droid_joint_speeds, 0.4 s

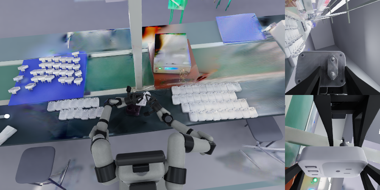R joints -14 52 -44 -114 -67 14 15, 513 -78 196, 83 55 5, -21 23 95, 82. L joints -27 12 -18 -65 75 62 -55, 521 -40 210, 12 -96 27, -20 24 95, 37. Camera -138 -11 1255, 54 -2 -84, -7 -100 -2

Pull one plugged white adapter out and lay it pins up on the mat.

[0.00, 0.00, 0.00, 0.00, 0.00, 0.00, 0.00, 0.55, -0.04, -0.04, 0.00, 0.06, -0.02, 0.00, -0.01, 0.58]
